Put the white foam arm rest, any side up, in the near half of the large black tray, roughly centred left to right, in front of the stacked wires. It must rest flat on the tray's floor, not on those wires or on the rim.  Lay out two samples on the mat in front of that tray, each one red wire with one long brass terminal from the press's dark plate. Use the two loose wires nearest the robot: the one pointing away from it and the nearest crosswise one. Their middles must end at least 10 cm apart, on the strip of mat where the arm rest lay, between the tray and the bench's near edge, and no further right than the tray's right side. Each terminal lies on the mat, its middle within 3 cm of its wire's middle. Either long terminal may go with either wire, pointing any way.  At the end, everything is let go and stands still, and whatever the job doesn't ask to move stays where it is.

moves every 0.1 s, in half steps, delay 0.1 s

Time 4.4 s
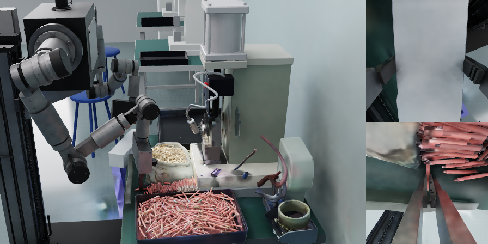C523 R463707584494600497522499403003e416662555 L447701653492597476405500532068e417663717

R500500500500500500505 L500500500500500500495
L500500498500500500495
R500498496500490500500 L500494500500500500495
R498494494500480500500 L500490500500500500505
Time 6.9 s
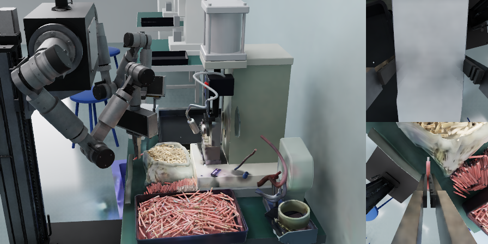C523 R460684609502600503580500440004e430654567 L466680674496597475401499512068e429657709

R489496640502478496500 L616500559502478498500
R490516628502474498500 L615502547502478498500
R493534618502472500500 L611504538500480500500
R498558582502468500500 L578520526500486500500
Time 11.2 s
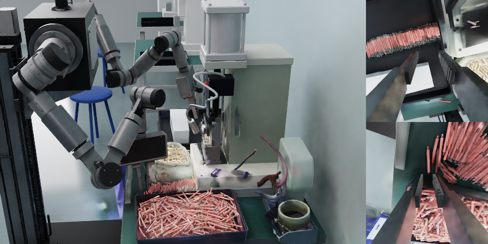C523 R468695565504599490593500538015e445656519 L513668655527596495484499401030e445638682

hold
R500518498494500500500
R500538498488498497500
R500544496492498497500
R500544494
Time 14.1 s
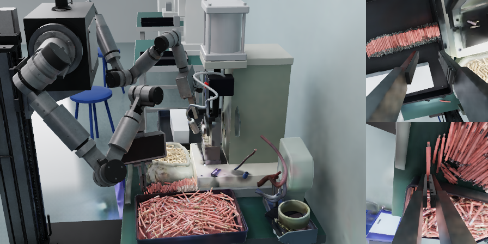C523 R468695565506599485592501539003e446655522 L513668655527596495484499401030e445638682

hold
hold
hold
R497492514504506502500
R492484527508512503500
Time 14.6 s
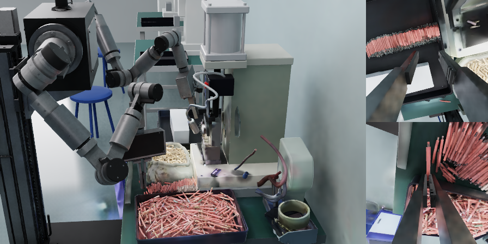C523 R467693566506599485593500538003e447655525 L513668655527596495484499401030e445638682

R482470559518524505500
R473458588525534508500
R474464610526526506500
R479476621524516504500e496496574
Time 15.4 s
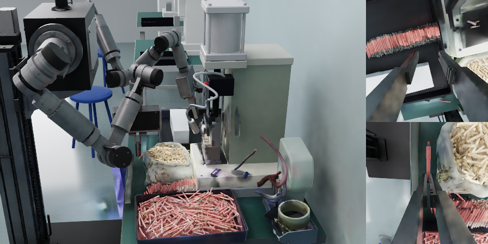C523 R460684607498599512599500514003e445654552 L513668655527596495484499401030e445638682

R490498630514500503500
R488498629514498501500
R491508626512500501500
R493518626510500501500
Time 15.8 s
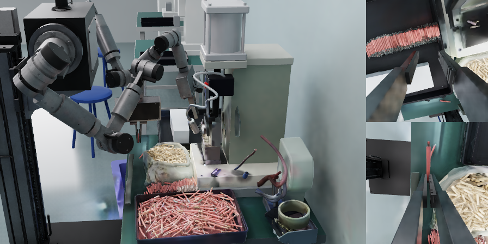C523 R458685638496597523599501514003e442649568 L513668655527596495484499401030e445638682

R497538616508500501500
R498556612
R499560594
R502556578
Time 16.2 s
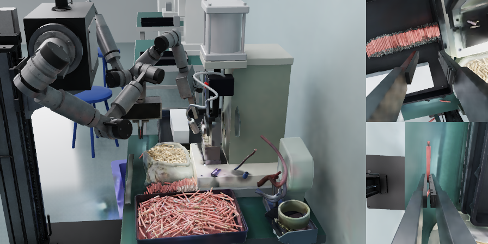C523 R458694659496596526599501513003e439645578 L513668655527596495484499401030e445638682

R501548546
R500538522
R501530510
R500526504
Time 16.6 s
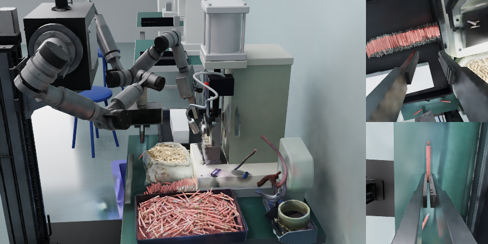C523 R458704668496596526599501513003e437641583 L513668655527596495484499401030e445638682

R500514502502500500514
R500504500500500500511
Re510498497
hold
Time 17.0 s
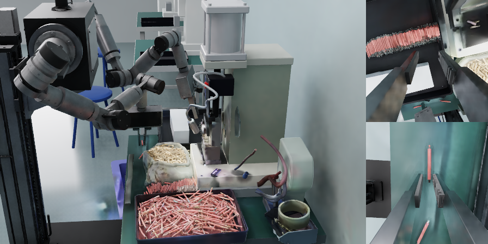C523 R458706669496596526599500514015e437641583 L513668655527596495484499401030e445638682

hold
hold
hold
hold
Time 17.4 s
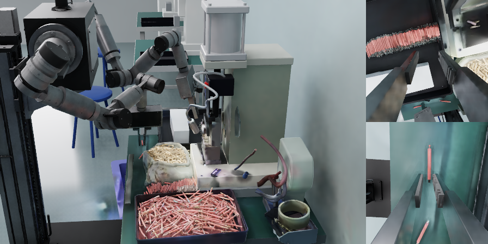C523 R458706669496596526599500514015e438641583 L513668655527596495484499401030e445638682

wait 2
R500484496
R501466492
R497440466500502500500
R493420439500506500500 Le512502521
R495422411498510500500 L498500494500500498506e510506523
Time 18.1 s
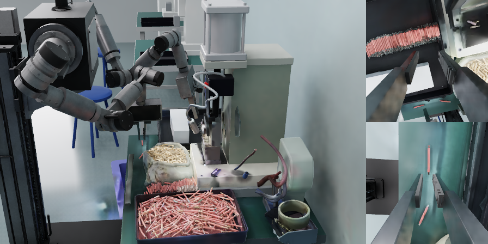C523 R458696664497596527599499513015e439642580 L513669655527596495484499401030e445638682

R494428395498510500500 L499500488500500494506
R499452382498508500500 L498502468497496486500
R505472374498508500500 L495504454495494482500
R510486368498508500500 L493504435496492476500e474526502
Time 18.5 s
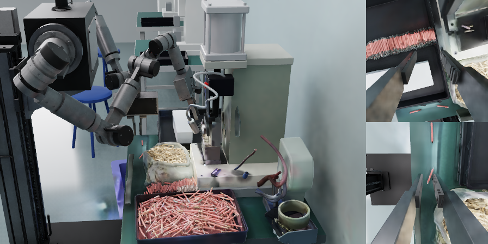C523 R457683642499597526600499506015e441649569 L513668650534594495486500401035e443640684

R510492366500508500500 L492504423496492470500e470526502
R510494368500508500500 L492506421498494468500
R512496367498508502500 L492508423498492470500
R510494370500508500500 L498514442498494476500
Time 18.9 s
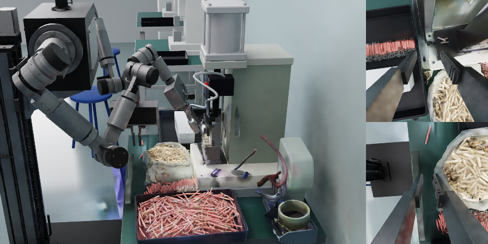C523 R459680613500597526600500500015e441656551 L512668635555583496492500400035e436645682

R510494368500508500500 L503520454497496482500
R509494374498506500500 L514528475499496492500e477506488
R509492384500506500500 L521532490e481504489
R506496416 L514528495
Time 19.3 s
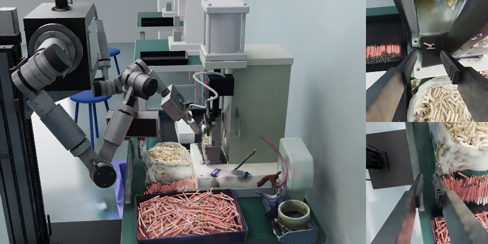C523 R461679587501597526600500495015e440659533 L515672627564577497496499400035e431647680

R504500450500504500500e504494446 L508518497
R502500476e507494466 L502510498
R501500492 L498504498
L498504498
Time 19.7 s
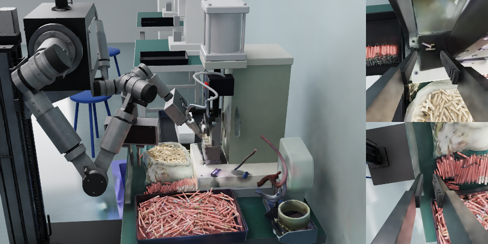C523 R461678576501597526600501493015e439658522 L517675626564577497496500400035e430647679

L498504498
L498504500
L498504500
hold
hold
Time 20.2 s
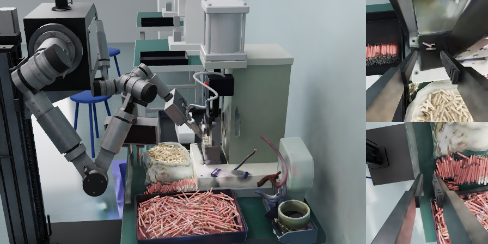C523 R461678576501597526600500493015e439658522 L517676627564577497496499400035e431647679

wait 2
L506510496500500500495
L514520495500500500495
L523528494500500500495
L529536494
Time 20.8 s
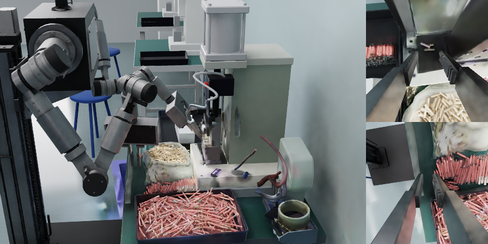C523 R461678576501597526600500493015e439658522 L519679625564577497496499400031e431647679

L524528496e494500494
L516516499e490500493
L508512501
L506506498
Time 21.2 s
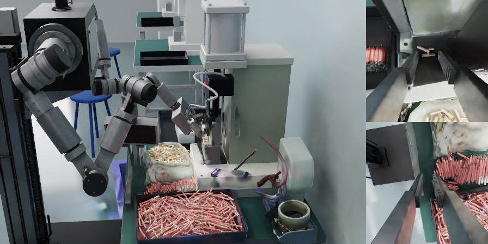C523 R461678576501597526600500493015e439658522 L523684625564577497496499400029e432646679

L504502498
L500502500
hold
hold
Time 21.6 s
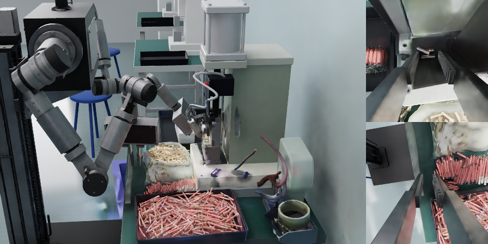C523 R461678576501597526600500493015e439658522 L524684625564577497496499400029e432646679

L502500500
L504500500
L504500500500502500495
L502500500500502500495
L500500500500500500489
L500502500500500500489
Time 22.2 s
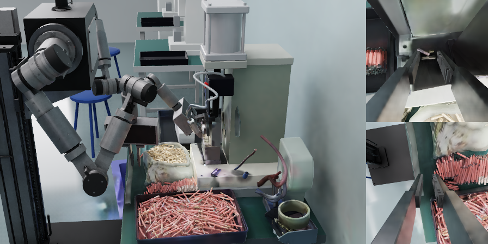C523 R461678576501597526600500493015e439658522 L525684625564577496495499400023e432646679

L500502500500500500489
L500500500500500500491
L500500500500500500495
L500500500500500500495
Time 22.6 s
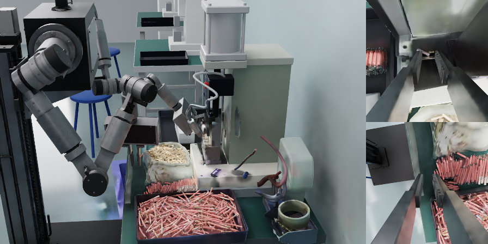C523 R461678576501597526600500493015e439658522 L525684625564576496495499400019e432646679

L498490500500500500495
L496482502500500500505
L482470503
L466458501
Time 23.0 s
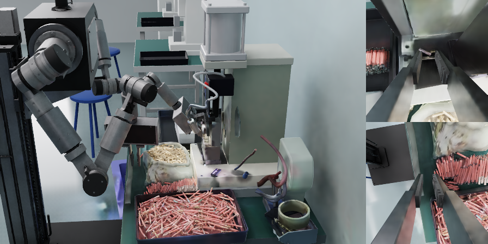C523 R461678576501597526600500493015e439658522 L523682625564577497496499400019e432646679

L470468500
L478478500
L488488501
L498496500
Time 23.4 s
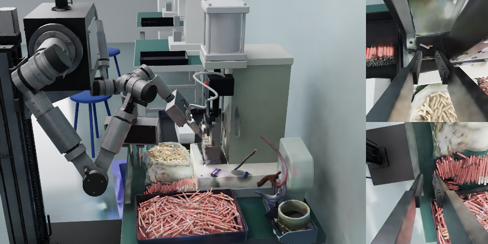C523 R461678576501597526600500493015e439658522 L518676625564577496495499400019e430646678

hold
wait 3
L489500515502506506500
L480500531501510512500
L457500563504520528500
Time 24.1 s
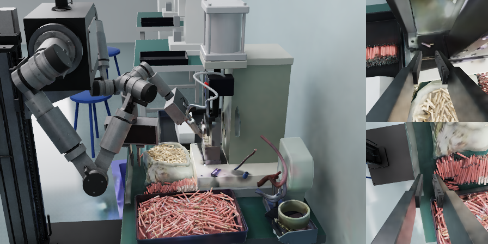C523 R461678576501597526600500493015e439658522 L516675627561579495492500400019e430647678

L435498585507532541500
L408506577507530543500
L387516560509524541500
L375524531511514535500
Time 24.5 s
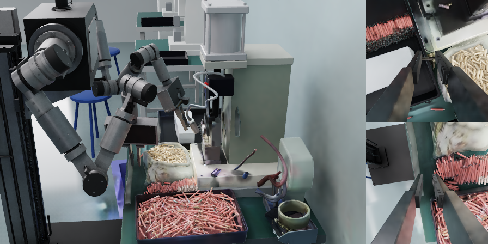C523 R461678576501597526600500493015e439658522 L500676643535593489472500404019e430649683

L371532508512508531500
L376548499508506527500e454522501
L388562498506504521500e445530512
L420584498505502512500
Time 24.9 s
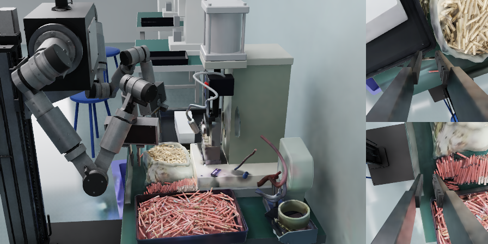C523 R461678576501597526600500493015e439658522 L474684645514599494466499406019e423652682

L454594497
L472578500
L488550499
L496536500e472504496
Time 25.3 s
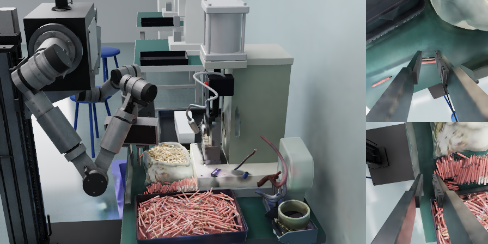C523 R461678576501597526600500493015e439658522 L464701644510599496465499406019e412658687

L498532500e471502490
L498518500500500502514
L498504500500500502509
hold
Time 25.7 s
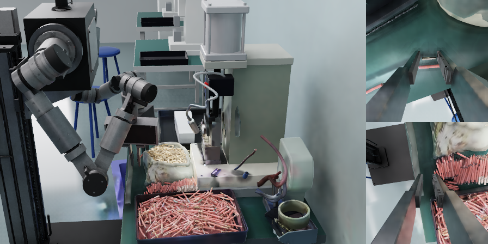C523 R461678576501597526600500493015e439658522 L463706644510599496465499406028e408659687

hold
hold
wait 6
L500484502
L500470500
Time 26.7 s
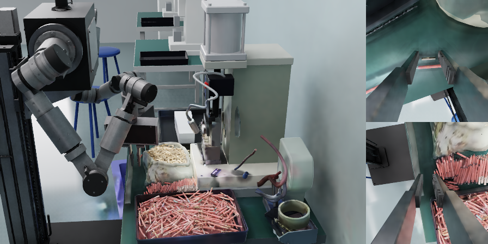C523 R461678576501597526600500493015e439658522 L463705645509600496466499406029e410658686

L510436499
L520408502
L542396495498504494500
L561398491497506492500
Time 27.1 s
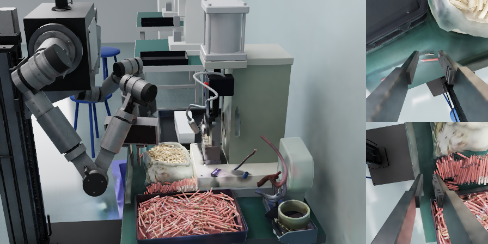C523 R461678576501597526600500493015e439658522 L468688644511599496464500407029e417654681

L587424485493510485500
L610442476492514479500
L616456475490514475500
L619458471486514473500
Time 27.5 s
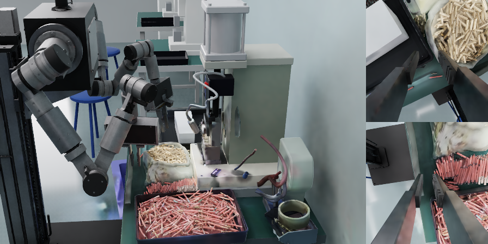C523 R461678576501597526600500493015e439658522 L486675641521597489457499410029e428648679

L619468471481510464500e542502551
L619476469475508456500e521524570
L596498471479504462500
L574522473484500471500
